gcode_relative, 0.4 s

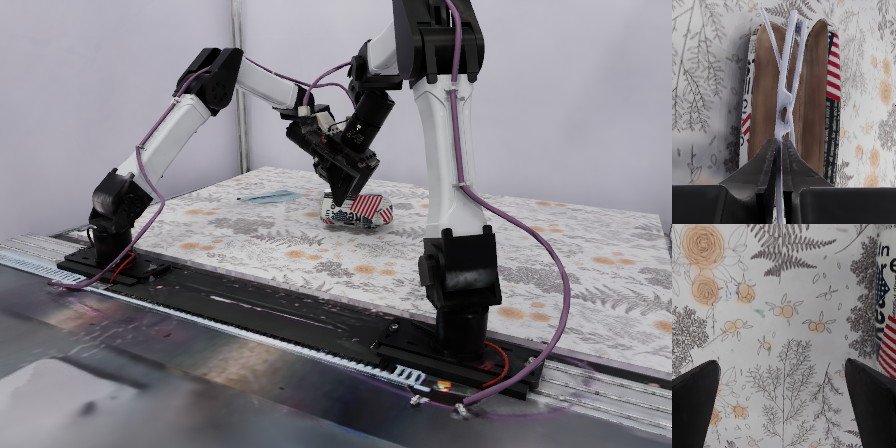R 286 -4 107, -9 49 -87, 99 9 -4, 83. L 435 66 78, -9 -88 -46, -74 -25 62, 4. Camera -578 -427 383, 84 43 -33, 46 -89 0

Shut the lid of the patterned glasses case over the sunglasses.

T1 G91 G1 X-0.6 Y-0.5 Z-11.9 A0.0 B0.0 C0.0 S84.4
T2 G91 G1 X-6.7 Y-1.9 Z-8.8 A0.0 B0.2 C0.1 S0.0
